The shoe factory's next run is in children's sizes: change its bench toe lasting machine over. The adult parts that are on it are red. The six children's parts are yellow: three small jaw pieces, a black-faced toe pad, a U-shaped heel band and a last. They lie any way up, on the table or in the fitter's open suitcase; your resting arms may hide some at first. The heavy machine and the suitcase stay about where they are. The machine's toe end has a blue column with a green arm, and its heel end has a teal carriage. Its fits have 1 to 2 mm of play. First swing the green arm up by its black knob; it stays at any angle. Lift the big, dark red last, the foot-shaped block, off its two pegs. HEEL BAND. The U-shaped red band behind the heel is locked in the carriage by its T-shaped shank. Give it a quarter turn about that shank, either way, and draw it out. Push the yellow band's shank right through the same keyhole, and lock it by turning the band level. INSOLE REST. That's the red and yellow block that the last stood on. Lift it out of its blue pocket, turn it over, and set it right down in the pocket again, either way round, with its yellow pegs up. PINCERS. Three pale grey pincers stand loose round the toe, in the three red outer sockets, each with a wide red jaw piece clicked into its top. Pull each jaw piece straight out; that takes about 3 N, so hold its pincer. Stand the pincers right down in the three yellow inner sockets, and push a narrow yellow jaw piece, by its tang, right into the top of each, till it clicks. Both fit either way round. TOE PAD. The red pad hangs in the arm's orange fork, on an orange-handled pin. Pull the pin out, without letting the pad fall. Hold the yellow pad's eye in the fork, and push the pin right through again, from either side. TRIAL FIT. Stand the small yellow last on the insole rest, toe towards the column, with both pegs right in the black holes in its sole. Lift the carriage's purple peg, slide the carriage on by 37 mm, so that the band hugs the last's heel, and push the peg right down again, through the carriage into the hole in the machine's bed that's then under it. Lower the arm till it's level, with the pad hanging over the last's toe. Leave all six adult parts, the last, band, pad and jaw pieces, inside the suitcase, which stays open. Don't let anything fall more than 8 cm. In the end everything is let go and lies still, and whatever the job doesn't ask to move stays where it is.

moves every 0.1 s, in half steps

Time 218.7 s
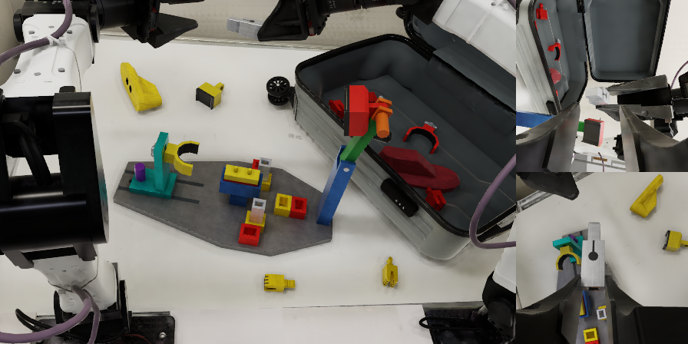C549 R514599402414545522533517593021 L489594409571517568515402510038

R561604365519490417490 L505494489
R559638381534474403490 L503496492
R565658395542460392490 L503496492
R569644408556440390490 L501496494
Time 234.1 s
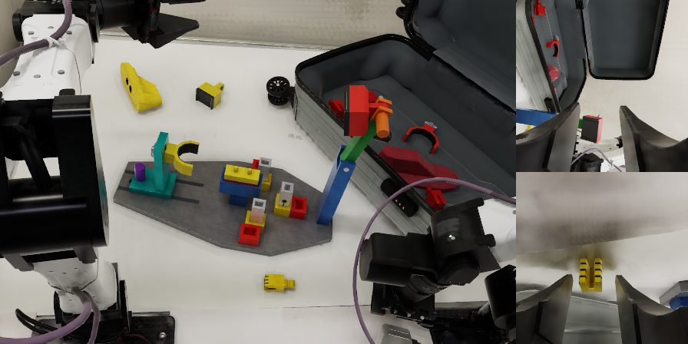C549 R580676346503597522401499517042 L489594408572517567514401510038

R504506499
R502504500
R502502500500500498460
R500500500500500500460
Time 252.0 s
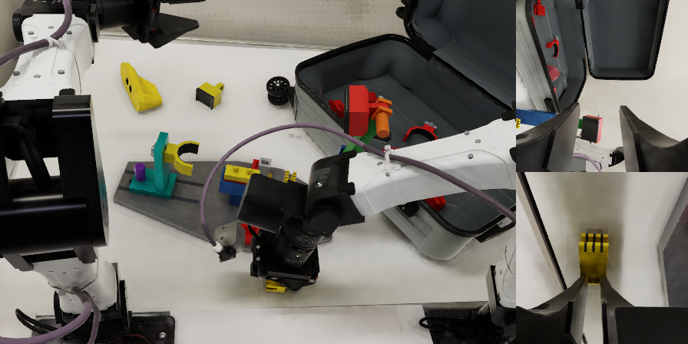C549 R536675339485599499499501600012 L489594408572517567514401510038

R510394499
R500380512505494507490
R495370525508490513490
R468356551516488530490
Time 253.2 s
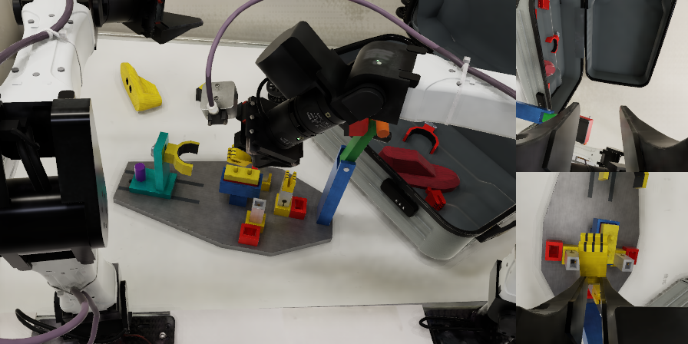C549 R515631372444579526498468595012 L491593407569527567511404527038

R448382654556502545490 L531546442412488491500
R463398634549504538490 L522552439411486496508
R473410615542504531490 L516558439413486499508
R482426581531504522490 L508556438422488504510
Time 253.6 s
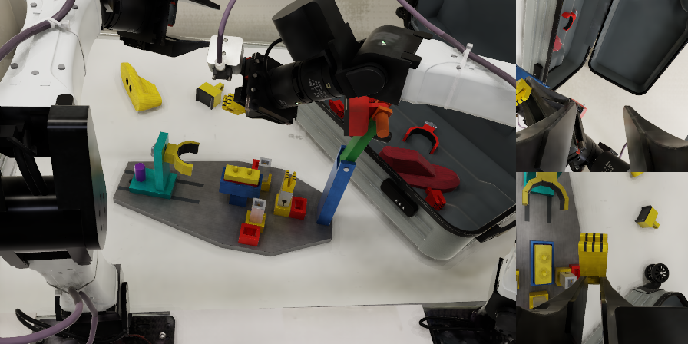C549 R512623389436566540506452588012 L495597400567547557508419558046

R487436556522502517490 L506554437428490505505
R489444536518502516490 L502542435439490508505
R490448528514500514490 L503530433447492511500
R491450523514500514490 L505518447459494511500
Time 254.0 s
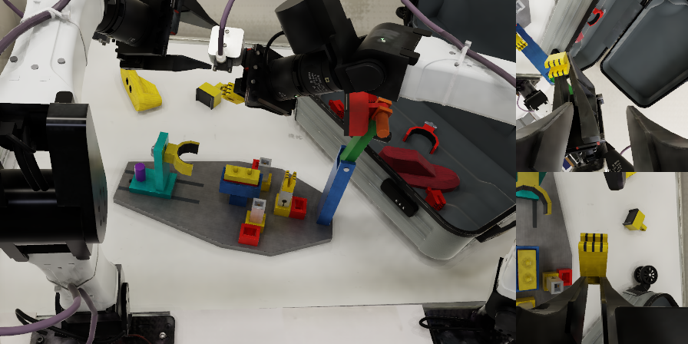C549 R511622392435563543507449586012 L495601394563562547508435575051

R493452521512500513490 L506512457469494512500
R493454521512500513490 L512524482479496507500
R493454521512502513490 L516536502484496504500
R492456519510502513490 L519542504486498502500
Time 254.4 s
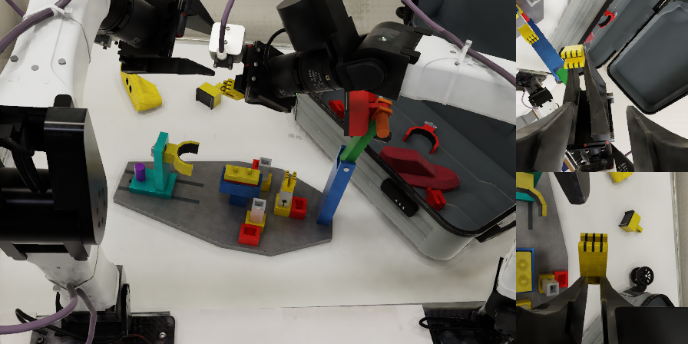C549 R511620394434561544508448585012 L497602391560567543511440579051

R494460513509500511490 L518548502484500500500
R497472504505500507490 L512542498486500500500
R500484500 L506530499488498500500
R504490497 L504522497490498499500
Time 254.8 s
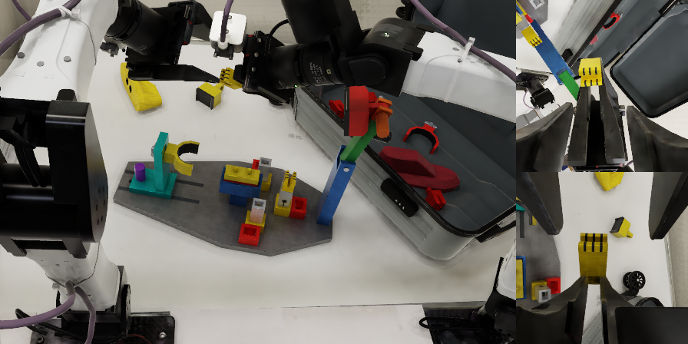C549 R510617396432558546510446583012 L498605392560569541511442581051

R504492497 L503518496492498499500
R503494496 L503518496490498499500
R504494497 L503518496490498499500
R504496497 L503516494492500499500
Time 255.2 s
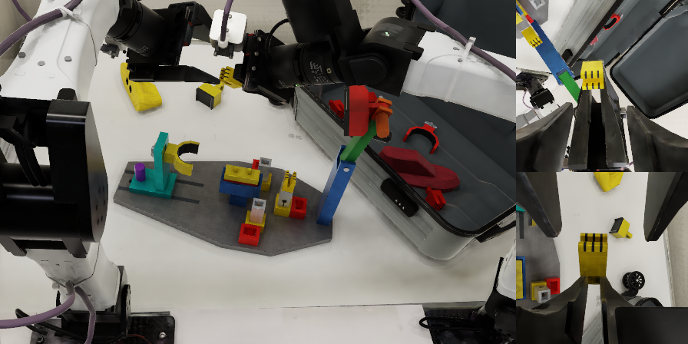C549 R509617396432557546510446583012 L499606392560569540511443581051

R503496496 L501514496494500499500
R503496496 L501508496
R504498497
R504502497
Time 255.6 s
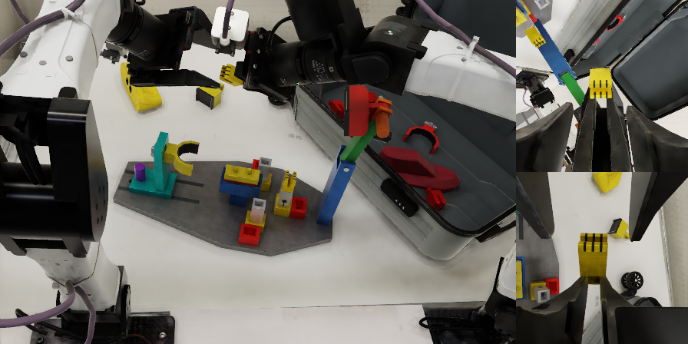C549 R510616395432557546511445583012 L499608392560570539510445583051

R502504498
R502506498
R502506498
R500504500
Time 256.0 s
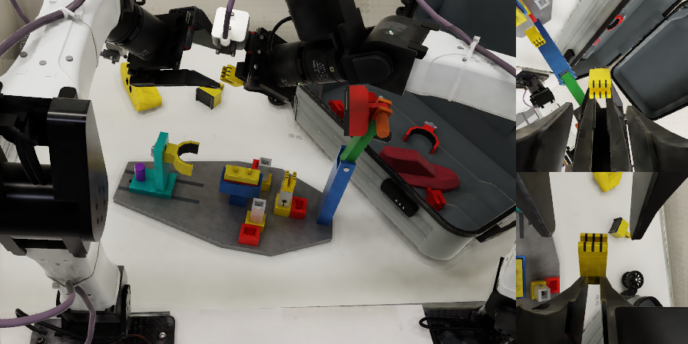C549 R510616395432557546510445583012 L499608392560570539510445583051

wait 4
L507504505
L511508511498500500500
L518516518
L519522524
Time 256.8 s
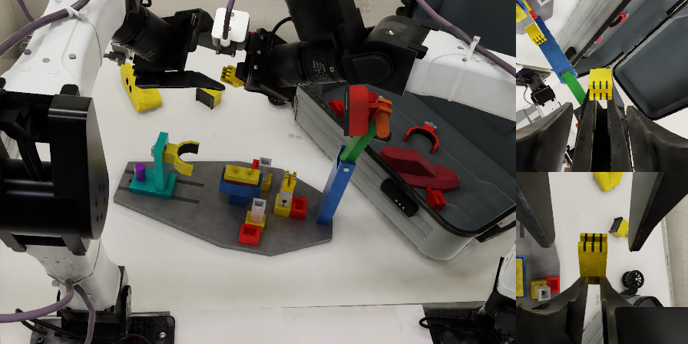C549 R510616395432557546510446583012 L501608392561570537511446584051

L517526522502498502492
L514528516500500502492
L508518513502498502494
L502508514
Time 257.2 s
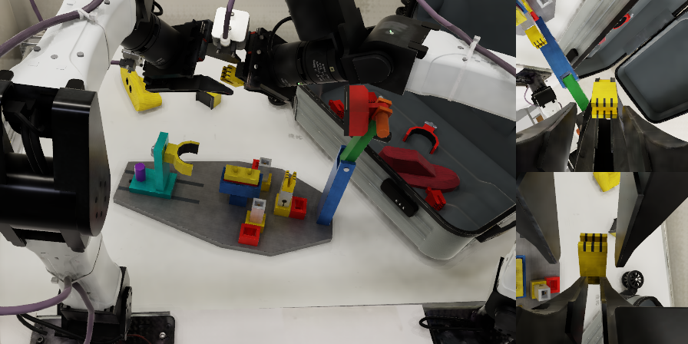C549 R510616395432557546510446583012 L504612393562571535512448585043

L498504512504498503500
L497502510504498503500
L497502510
L497502510
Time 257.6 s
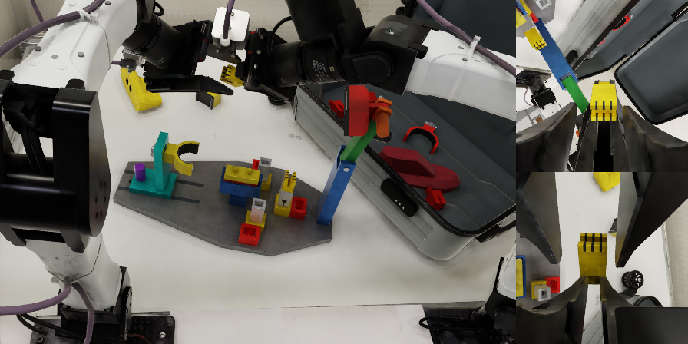C549 R510616395432557546510446583012 L504613393561571535512448584043

L497502508
L497500506
L499500504502500500460
L498500502502500500460
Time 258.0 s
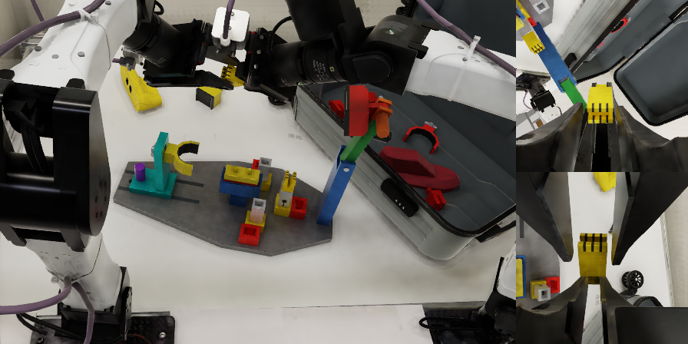C549 R510616395432557546510446583012 L504613394560571537512447584027

L500500500500500500468
L500500500500500500479
L500500500500500500478
L500500500500500500478
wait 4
R500502500500500500517
R500502500500500500517
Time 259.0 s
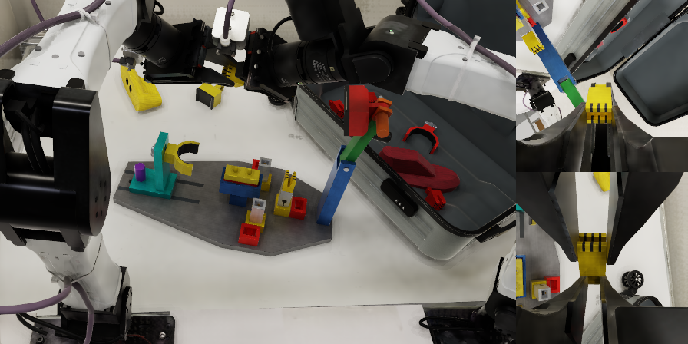C549 R510616395432557546510446583012 L504613394560571537512447584022

R519498479496502499516
R537496461494502497500
R559480446494502497500
R579466439493502495500
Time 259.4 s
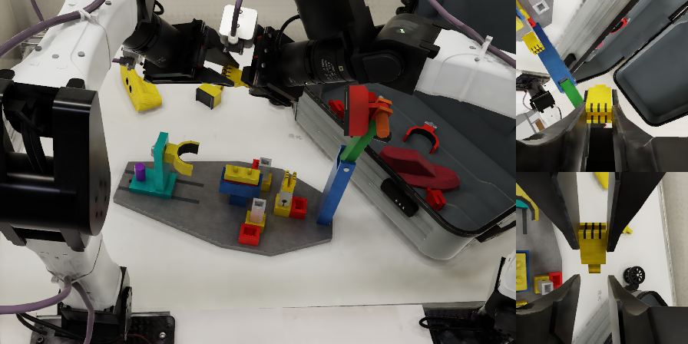C549 R514613393432557546512447584027 L504613394560571537512447584022

R569440444497498504500
R553426457498496512500
R544408482501498524500
R541388505504500534500
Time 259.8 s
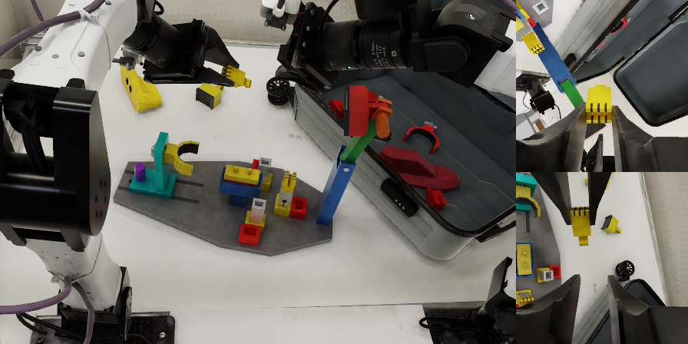C549 R520600388428551547516446582027 L504613394560571537512447584022

R556368529507506541500 L499512494509514519490
R570348545510510549500 L499524490517528540490
R584366556508516545500 L509542489525554565490
R591392561503518540500 L516548486531572585490
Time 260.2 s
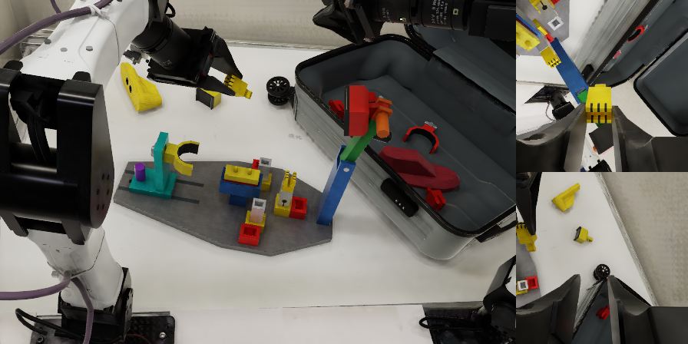C549 R534580398424532557536447577027 L506617394553578533532446578022

R590490573486526518500 L524548487537590596490
R590578585467530498500 L524548485538600602490
R598632584459538483500 L519540487535600598490
R609664578452544474500 L513530492532596593490
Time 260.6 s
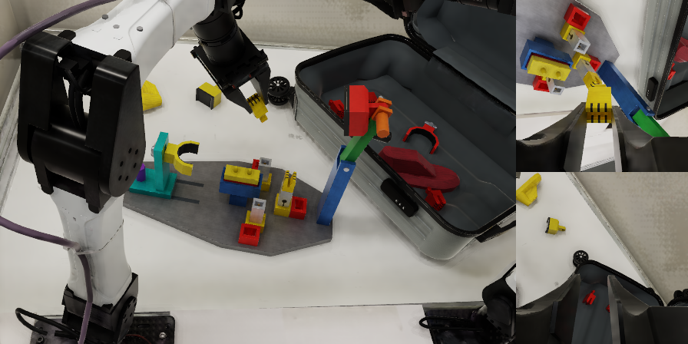C549 R551580412435532569553454571027 L517625392531591528582460540022

R617674561451546468500 L508524497531586583490
R625666546455548466500 L508518501528580575490
R623622528466544470500 L515518510528566561490
R617584515476540473500 L523520521529556549490
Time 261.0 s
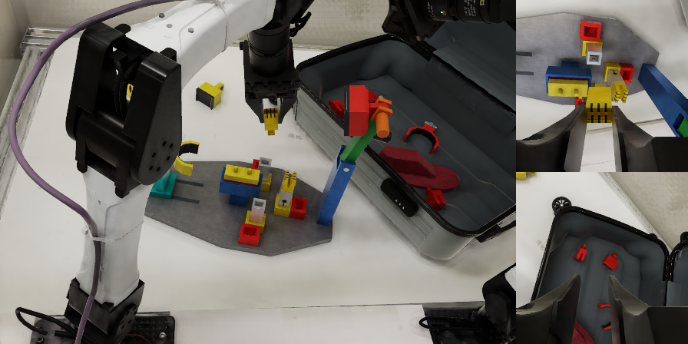C549 R569597421456550575564458565027 L524630391513594530599486500022

R588550509485528482500 L514536516521538534490
R563534504488520487500 L510546515515524522490
R555546489479518497500 L500542512510510513490
R555560475470522504500 L493536507507504507490
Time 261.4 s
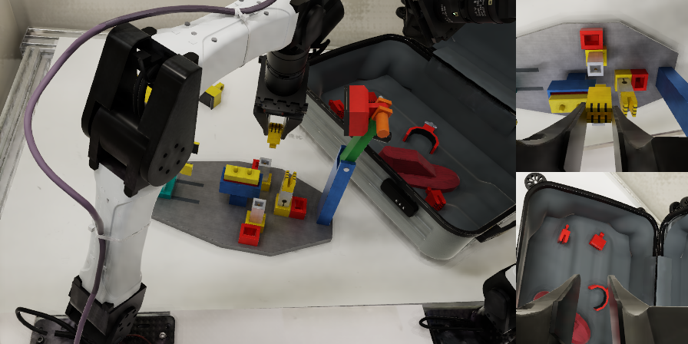C549 R577599423466554577568458559027 L526637391508594532599496487022

R582572465462538515500 L495528509506502503490
R603580454457550524500 L495528509506500503490
R627582439452566533500 L493522505504500503490
R638578427451574539500 L490520501505500505490
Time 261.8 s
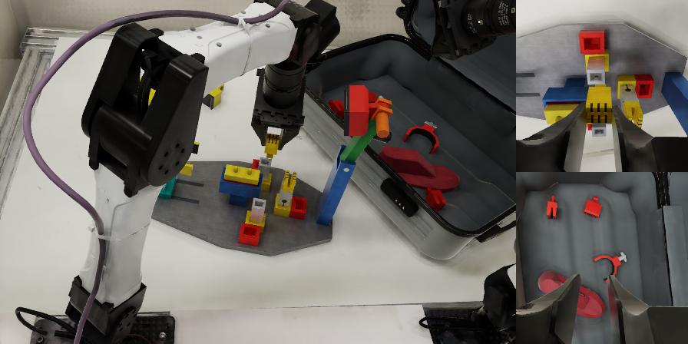C549 R596606420482563575587475542027 L526644391507595531599497487022

R636574412453582544500 L492510501505500505490
R630576398454584548500 L492500503504500503490
R618578384452590553505 L495490505506500503490
R607576377455594556505 L495490505506500503490
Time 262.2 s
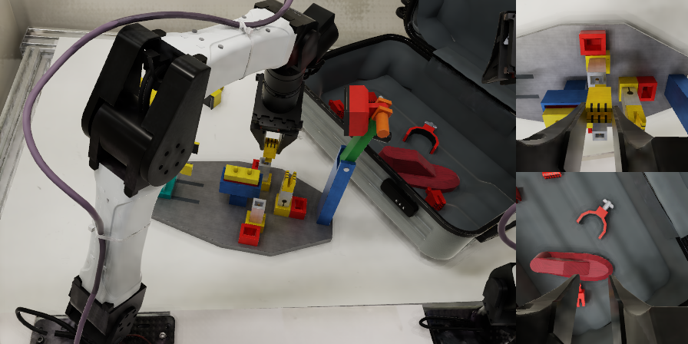C549 R619612408500572569600499500030 L526646391506595531599497487022

R594576369456602562508 L492490503506500503490
R582580360458610566505 L492490503
R568578356461616570509 L492490501
R553574354463620571506 L494490501
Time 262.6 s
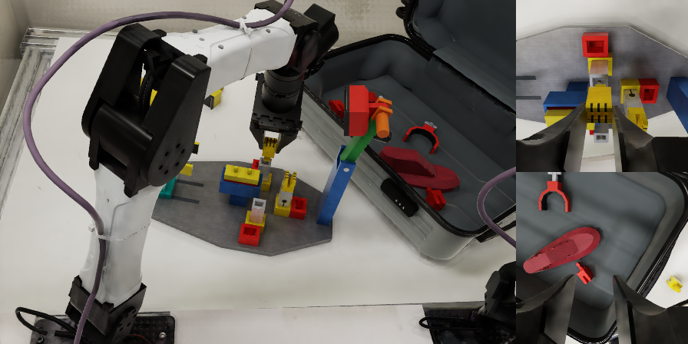C549 R637619391515582555580523445039 L525646391505595532599499488022

R536572360467622571509 L496490501
R521570368469624573505 L498490498
R506570378473624572508 L498490498
R499568387477626574505 L500494498
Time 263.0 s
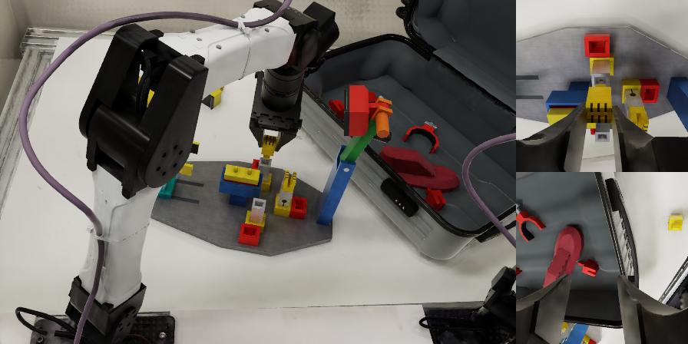C549 R647625373520591537522533408048 L525645391505594534599499488022

R493568398481628573509
R490566407483628573506
R490574421483626573505 L500504498
R491582431485626573500
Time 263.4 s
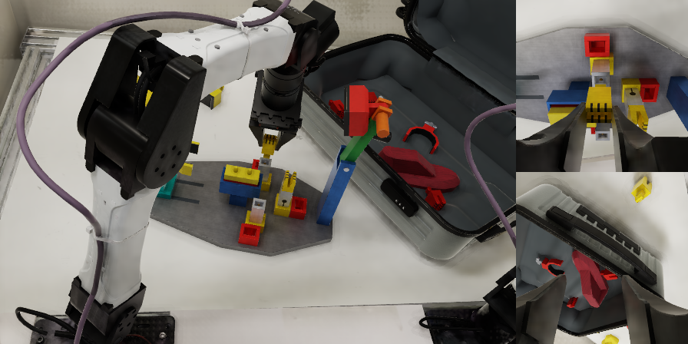C549 R651631361515596525461529413055 L525645391505594534599499487022

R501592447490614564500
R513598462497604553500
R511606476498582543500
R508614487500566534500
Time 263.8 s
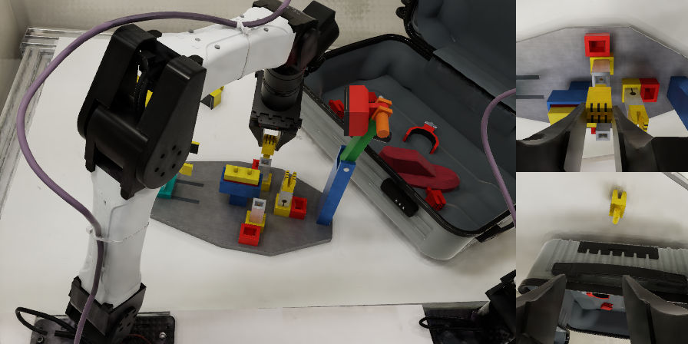C549 R656645354504598517414512450056 L525645391505594534599499487022

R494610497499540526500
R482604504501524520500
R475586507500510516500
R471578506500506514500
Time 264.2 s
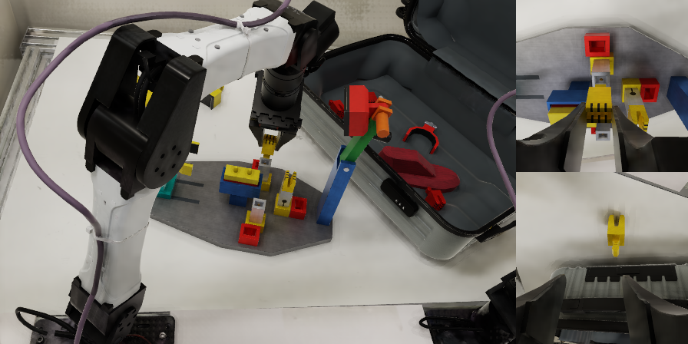C549 R658658354502598517407509463056 L525645391505594534599499487022

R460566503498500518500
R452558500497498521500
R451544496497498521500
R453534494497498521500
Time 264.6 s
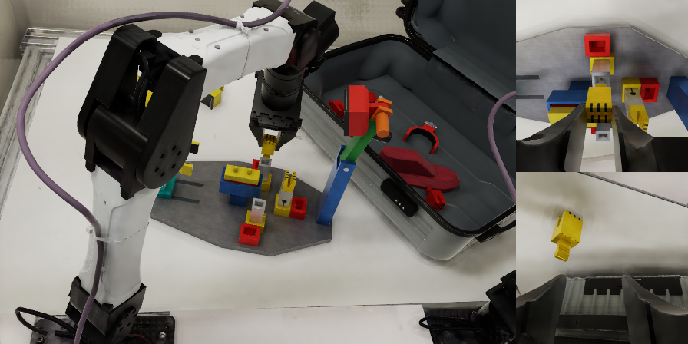C549 R657663355502598517407508464056 L525645391505594534599499487022

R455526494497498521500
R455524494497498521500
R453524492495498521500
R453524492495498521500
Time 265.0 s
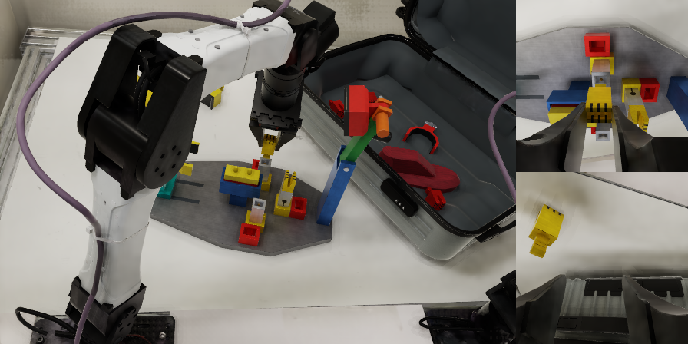C549 R657664355501598517407508464056 L525645391505594534599499487022

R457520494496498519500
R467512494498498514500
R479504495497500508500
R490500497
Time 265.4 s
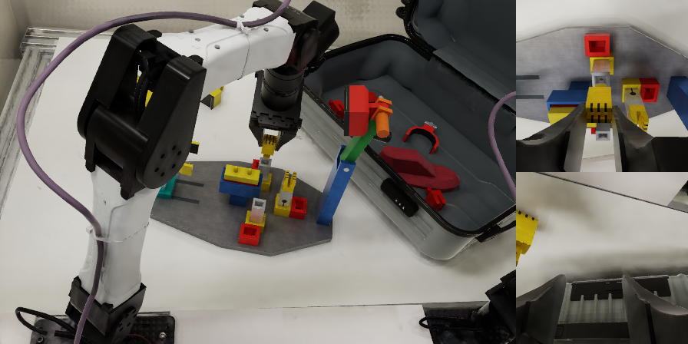C549 R652666354495599516407501463056 L525645391505594534599499487022

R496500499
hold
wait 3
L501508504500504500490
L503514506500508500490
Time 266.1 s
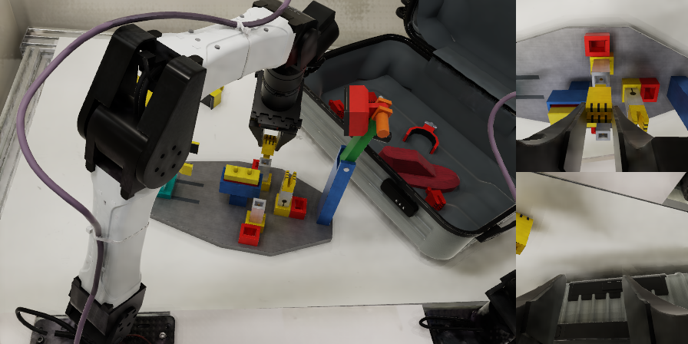C549 R652666354494599516407500463056 L525645391505594534599499487022

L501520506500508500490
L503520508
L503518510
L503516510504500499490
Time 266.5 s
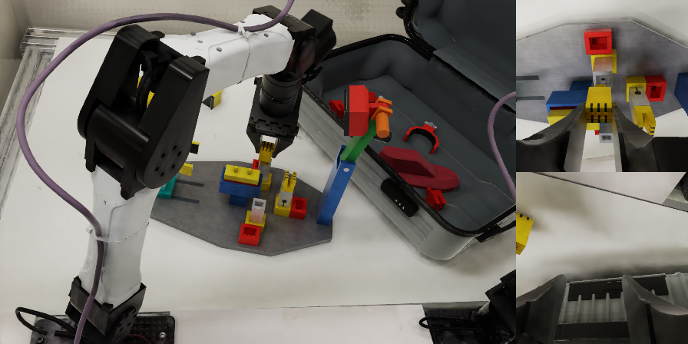C549 R652666354494599516407500463056 L524648390505595532599500484022

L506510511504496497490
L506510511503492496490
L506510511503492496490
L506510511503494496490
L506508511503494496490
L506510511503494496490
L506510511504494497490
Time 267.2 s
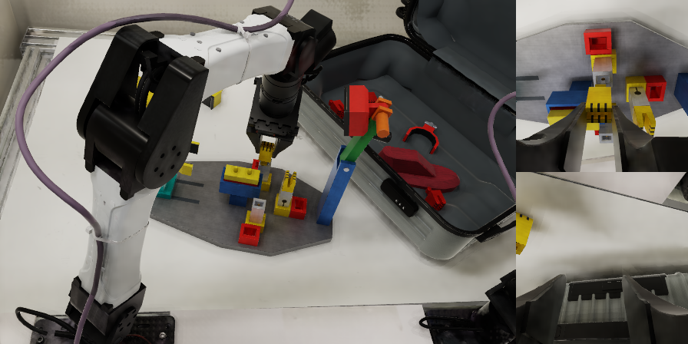C549 R652666354494599516407500463056 L524648390505595532599500484022

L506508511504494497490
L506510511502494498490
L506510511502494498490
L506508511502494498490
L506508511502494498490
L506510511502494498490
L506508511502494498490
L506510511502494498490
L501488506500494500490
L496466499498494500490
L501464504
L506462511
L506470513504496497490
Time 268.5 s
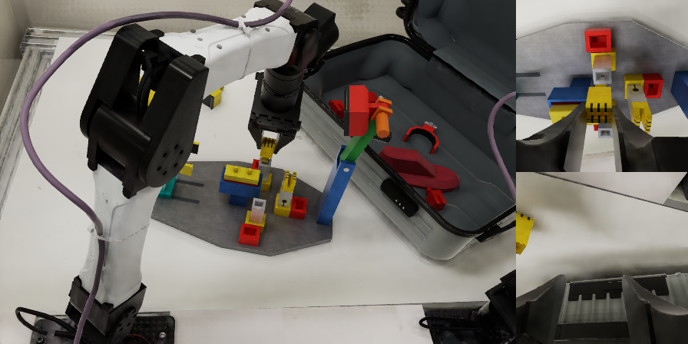C549 R652666354494599516407500463056 L525645391505595531599500485022

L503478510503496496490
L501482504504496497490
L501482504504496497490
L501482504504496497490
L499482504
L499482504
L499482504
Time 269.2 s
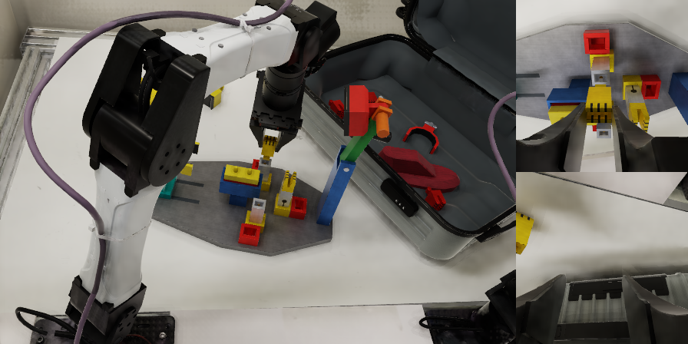C549 R652666354494599516407500463056 L525645391505595531599500486022

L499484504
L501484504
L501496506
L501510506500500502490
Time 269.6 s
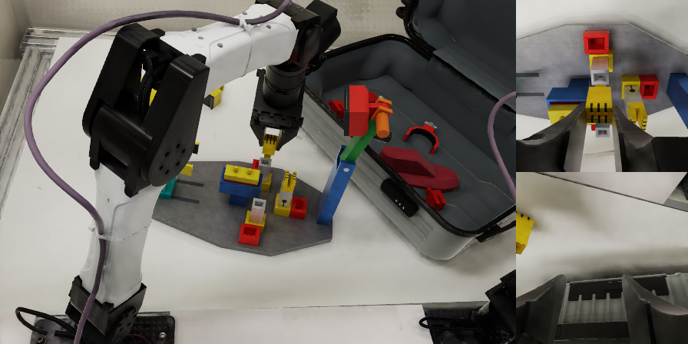C549 R652666354494599516407500463056 L525644391505595532599499487022

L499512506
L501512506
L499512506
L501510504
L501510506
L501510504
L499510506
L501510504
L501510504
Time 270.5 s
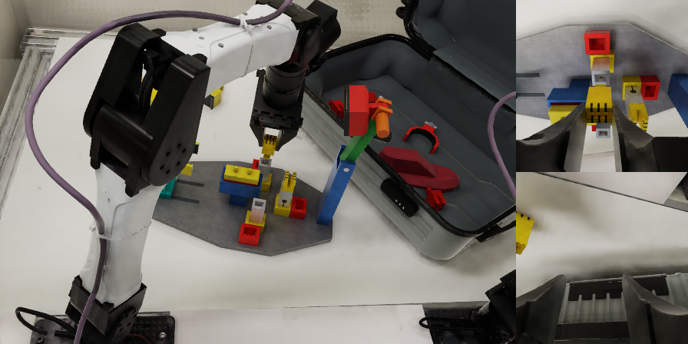C549 R652666354494599516407500463056 L525645391504595532599500487022

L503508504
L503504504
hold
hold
